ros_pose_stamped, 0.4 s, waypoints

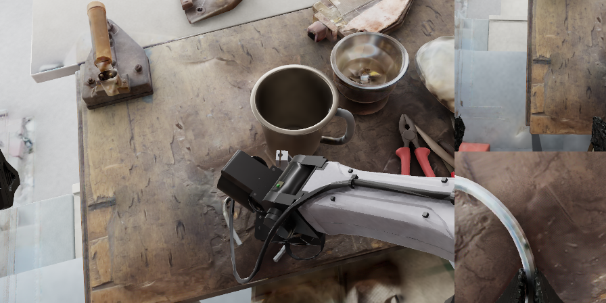R 236 -79 33, 24 -8 -97, -35 -94 -1, 9. L 273 286 312, 49 -1 -87, 1 -100 2, 94. Camera 2 -2 712, 51 -1 -86, -21 -97 -12
right_pose: {position: {x: 0.2363, y: -0.0794, z: 0.0327}, orientation: {x: 0.976, y: -0.175, z: 0.126, w: 0.017}}
right_gripper: {position: 0.0086}
left_pose: {position: {x: 0.2730, y: 0.2861, z: 0.3124}, orientation: {x: 0.967, y: 0.008, z: 0.253, w: 0.006}}
left_gripper: {position: 0.0940}

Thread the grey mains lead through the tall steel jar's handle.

right_pose: {position: {x: 0.2119, y: -0.1555, z: 0.0910}, orientation: {x: 0.945, y: -0.260, z: 0.196, w: 0.031}}
right_gripper: {position: 0.0013}
left_pose: {position: {x: 0.2730, y: 0.2860, z: 0.3125}, orientation: {x: 0.967, y: 0.008, z: 0.254, w: 0.006}}
